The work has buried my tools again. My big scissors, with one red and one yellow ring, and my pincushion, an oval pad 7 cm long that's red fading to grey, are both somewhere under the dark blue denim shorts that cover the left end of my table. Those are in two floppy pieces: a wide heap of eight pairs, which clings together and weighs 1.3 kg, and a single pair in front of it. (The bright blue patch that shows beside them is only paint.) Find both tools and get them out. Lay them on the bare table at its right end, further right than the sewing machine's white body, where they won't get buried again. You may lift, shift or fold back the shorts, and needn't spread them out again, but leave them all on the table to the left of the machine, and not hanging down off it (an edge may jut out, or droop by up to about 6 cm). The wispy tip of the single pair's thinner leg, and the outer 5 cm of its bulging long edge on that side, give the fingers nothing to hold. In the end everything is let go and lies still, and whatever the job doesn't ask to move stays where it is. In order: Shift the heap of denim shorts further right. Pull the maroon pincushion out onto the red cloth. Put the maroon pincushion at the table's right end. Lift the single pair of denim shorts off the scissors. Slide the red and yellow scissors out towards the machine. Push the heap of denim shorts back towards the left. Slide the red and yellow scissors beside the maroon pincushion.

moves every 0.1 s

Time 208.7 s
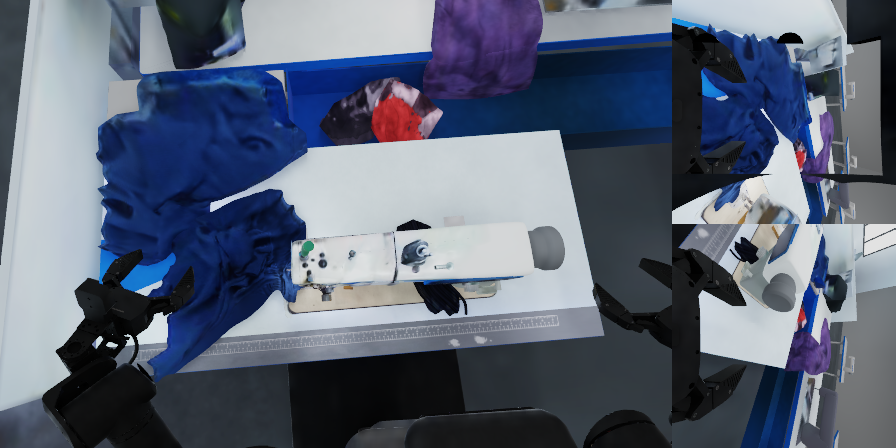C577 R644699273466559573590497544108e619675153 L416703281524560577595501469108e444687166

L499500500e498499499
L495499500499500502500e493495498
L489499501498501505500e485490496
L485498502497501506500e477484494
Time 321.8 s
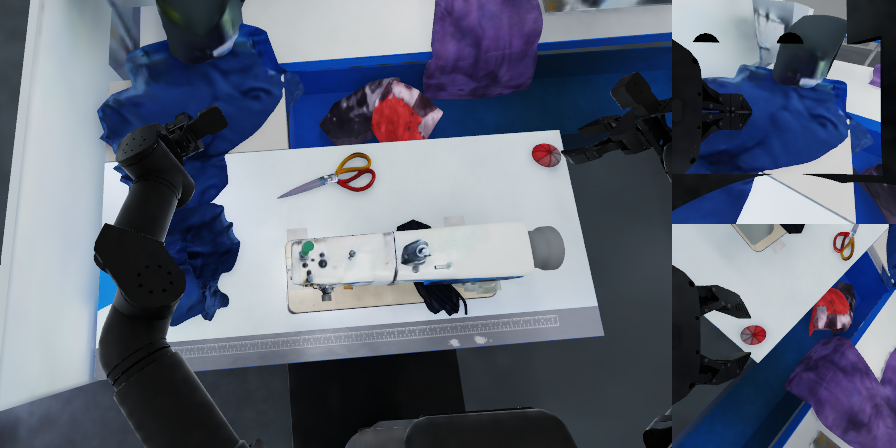C577 R644713347474594522565500576069e650635248 L409724368477573564538568437000e436635253

L501503500
L503503500
L503502500
L503502499
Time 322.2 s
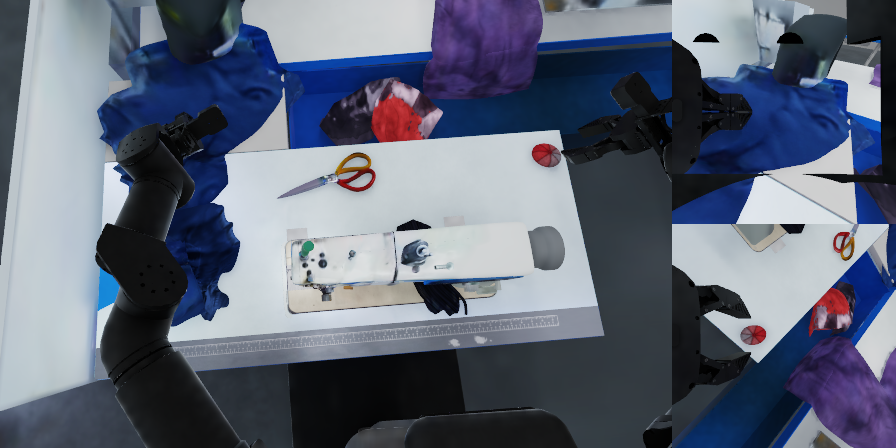C577 R644713347474594522565500576069e650635248 L409724369477573564538567437000e436635253

L502502499
L502502499
hold
hold
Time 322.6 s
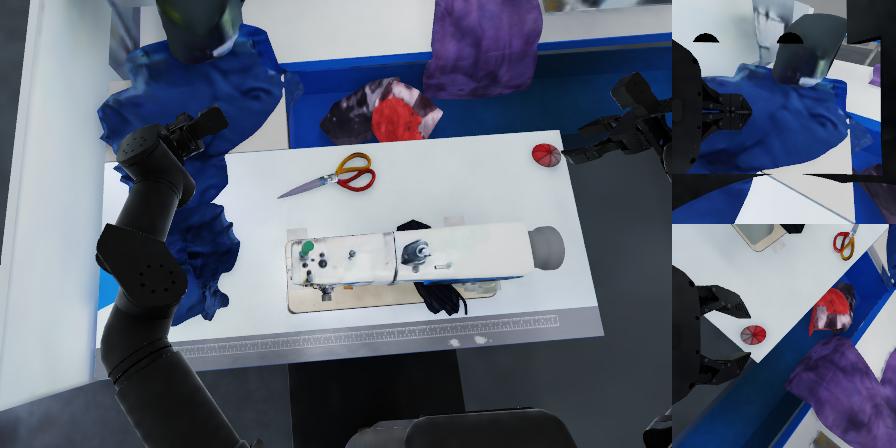C577 R644713347474594522565500576069e650635248 L410724368477573564539567437000e436635253

hold
L500503498
L501506497
L501511495
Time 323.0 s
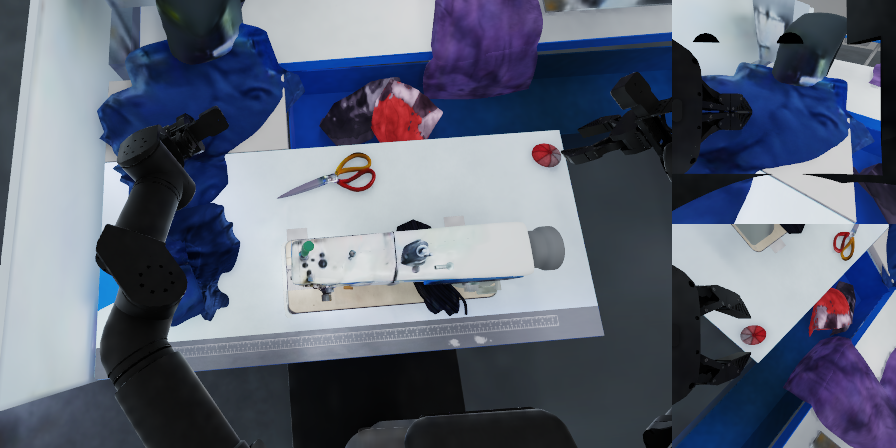C577 R644713347474594522565500576069e650635248 L410725368477573564539568437000e436635253

L502514493
L503515489
L504517485
L505517478
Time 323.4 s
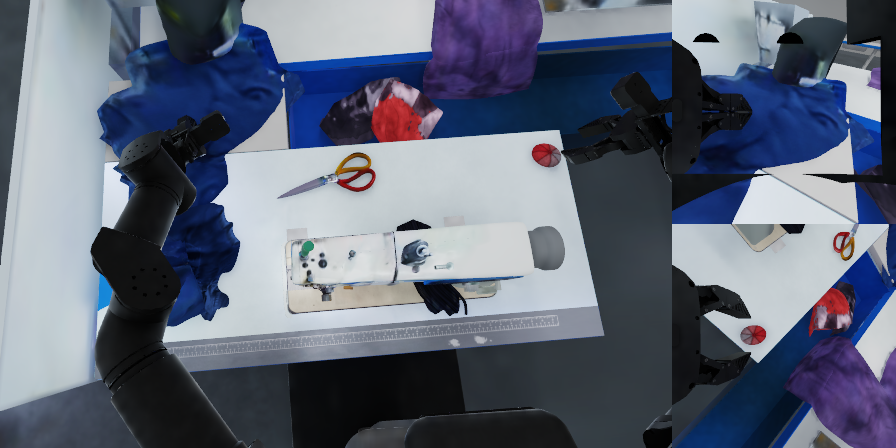C577 R644713347474594522565500576069e650635248 L410726367477571567539570440000e433635251

L505516473496500500500
L504515470496500500500
L504515469496500500500
L504515469495500500500
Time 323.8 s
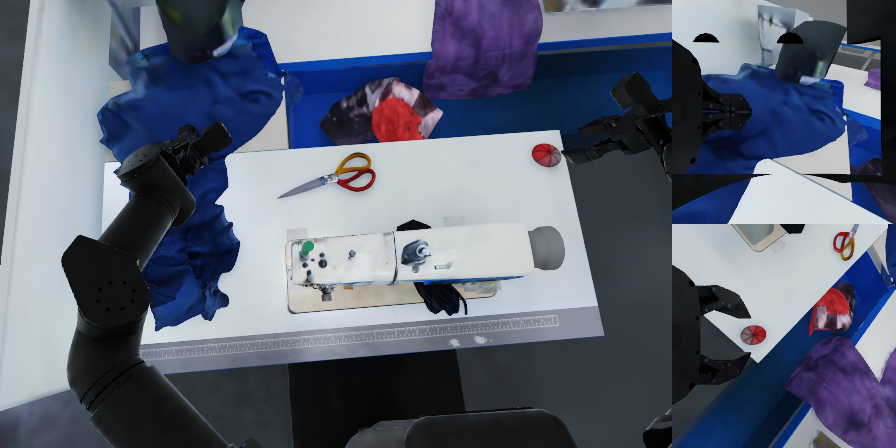C577 R644713347474594522565500576069e650635248 L412725361477570568539570441000e427630247

L502516468495500500500
L501516467495500500500
L500516468495500500500
L500516474495500500500
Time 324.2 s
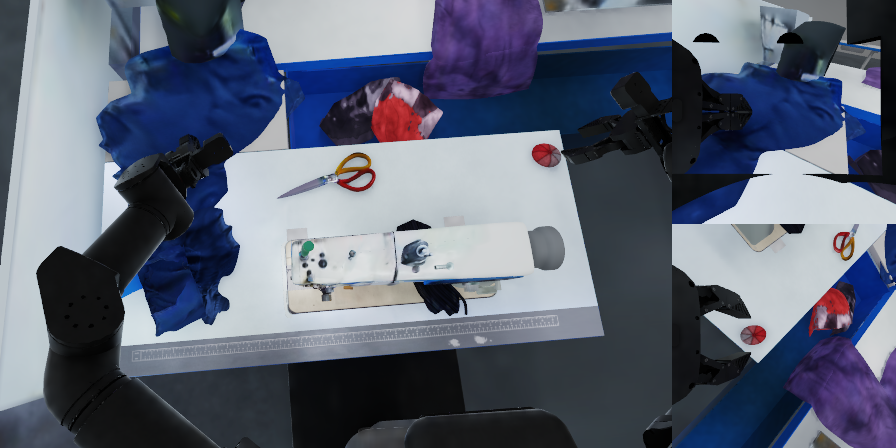C577 R644713347474594522565500576069e650635248 L413725354477570568539570440000e422627242

L500516476495500500500
L500516477495500500500
L500516477495500500500
L499516479495499500500
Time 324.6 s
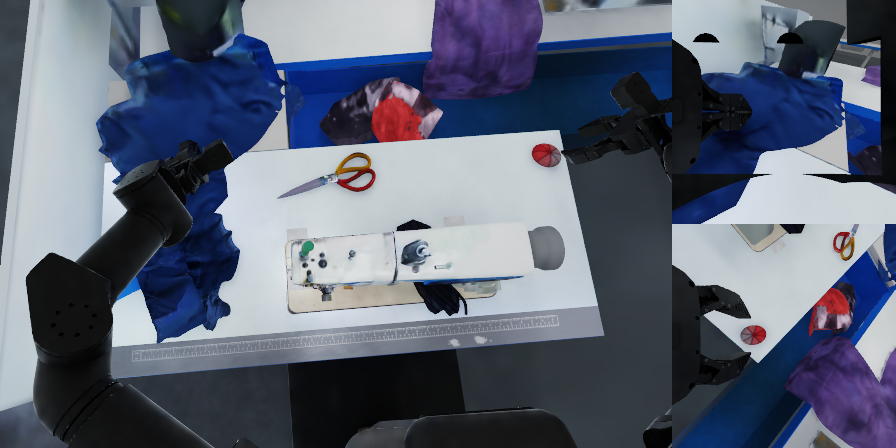C577 R644713347474594522565500576069e650635248 L413725351477570567538570440000e420626240

L499516481496499500500
L499515481496500500500
L499515480495500500500
L499515480495499500500
